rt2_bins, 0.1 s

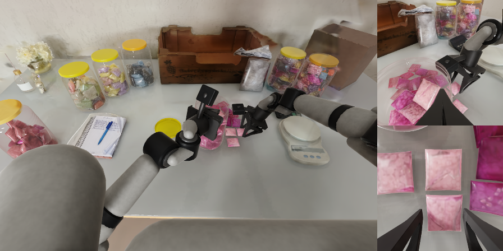R 583 -165 17, -1 38 -92, 100 -1 -1, 46. L 492 -26 200, 76 -61 -23, -63 -78 -1, 0. Base. Camera 65 60 586, 69 0 -72, 1 -100 0

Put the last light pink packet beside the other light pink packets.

0 129 128 141 125 127 127 122 128 128 128 128 128 128 255 128 128 128
